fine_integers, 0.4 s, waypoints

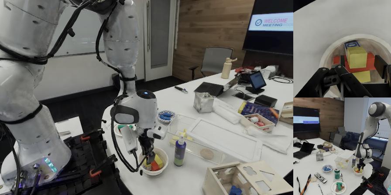R 367 -103 84, -1 1 -100, 17 99 1, 53. Camera 136 -516 652, 45 77 -46, 86 -51 -2
36724,-10330,8401,-2656,-31162,-185,5341

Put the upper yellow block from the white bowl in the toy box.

36902,-10499,7298,-2287,-31301,-35,4869
